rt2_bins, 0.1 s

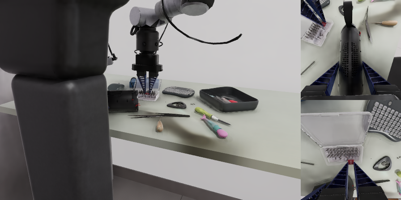R 372 -39 38, 0 0 -100, 15 -99 0, 18. L 208 41 28, 30 -54 -79, -88 -48 -1, 73. Camera -441 -407 300, 87 38 -32, 40 -92 0

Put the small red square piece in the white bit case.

0 128 128 126 128 128 128 214 128 128 128 128 128 128 174
